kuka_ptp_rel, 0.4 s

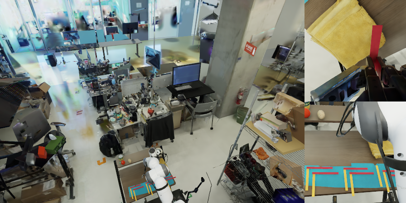R joints 16 47 -25 -96 11 156 26, 737 -110 162, 25 -22 -94, 57 82 -4, 11. Camera -528 370 2040, 77 -27 -57, -33 -95 0

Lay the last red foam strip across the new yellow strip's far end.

PTP_REL {A1 6.94, A2 1.76, A3 -7.21, A4 -5.41, A5 2.44, A6 0.05, A7 15.27}
GRIP(0.0)
